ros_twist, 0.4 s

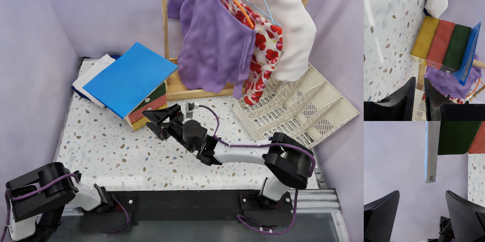R 246 137 256, 71 70 -3, -3 -2 -100, 73. L 82 411 120, 94 4 -34, 33 12 93, 14. Camera -157 31 973, 48 -1 -88, -1 -100 1

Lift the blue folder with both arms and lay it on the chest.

right_twist: {linear: {x: 0.000, y: -0.001, z: 0.004}, angular: {x: 0.01, y: -0.01, z: -0.01}}
right_gripper: {position: 0.074}
left_twist: {linear: {x: 0.000, y: 0.000, z: 0.000}, angular: {x: 0.00, y: 0.00, z: 0.00}}
left_gripper: {position: 0.014}
